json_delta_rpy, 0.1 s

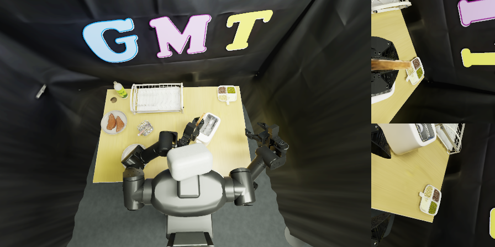R 383 -436 237, 76 32 -57, 39 -92 0, 92. L 408 -94 316, 78 -51 -38, -54 -84 0, 11. Camera 35 6 1287, 34 0 -94, -3 -100 -1

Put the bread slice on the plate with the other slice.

{"left": {"position": {"x": 0.6, "y": 1.7, "z": 2.0}, "rotation": {"roll": -0.1, "pitch": -0.2, "yaw": 0.1}, "grip": 0.06}}
